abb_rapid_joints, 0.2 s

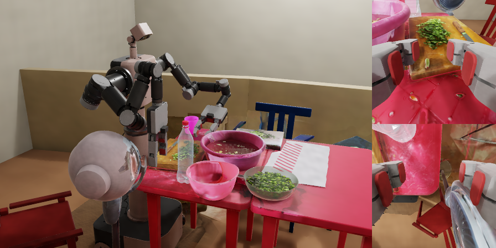R joints -34 73 -116 116 71 -147 -113, 337 -424 143, -1 0 -100, 1 -100 0, 106. L joints -125 -79 110 -63 -87 88 84, 379 92 70, -14 -91 -39, -99 16 -1, 60. Camera 957 -1736 844, -32 88 -34, 94 35 0
T_ROB_R: MoveAbsJ [-34.1,72.8,-116.2,116.1,70.9,-147.2,-112.8], vmax, fine, tool0;
T_ROB_R: g_MoveTo 106.0;
T_ROB_L: MoveAbsJ [-124.5,-78.9,110.5,-63.3,-87.1,88.2,84.1], vmax, fine, tool0;
T_ROB_L: g_MoveTo 59.6;

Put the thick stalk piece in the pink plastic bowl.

T_ROB_L: MoveAbsJ [-123.2,-77.9,110.4,-66.5,-87.6,88.4,82.6], vmax, fine, tool0;
T_ROB_L: g_MoveTo 101.7;
